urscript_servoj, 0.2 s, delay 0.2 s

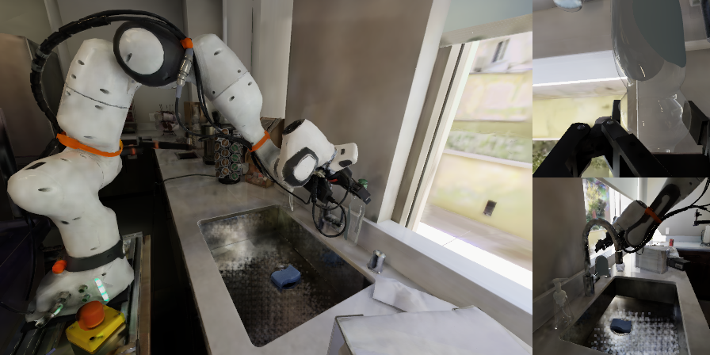R joints -19 24 2 -115 -16 190 11, 754 -188 214, 74 -16 -65, 21 98 0, 60. Camera 179 -613 490, 43 84 -33, 89 -44 5
servoj([-0.3298, 0.4257, 0.0366, -2.0069, -0.2858, 3.3211, 0.1889])
rq_move(82)

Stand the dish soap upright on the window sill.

servoj([-0.3686, 0.3727, 0.0495, -1.9848, -0.2793, 3.2466, 0.2046])
rq_move(199)
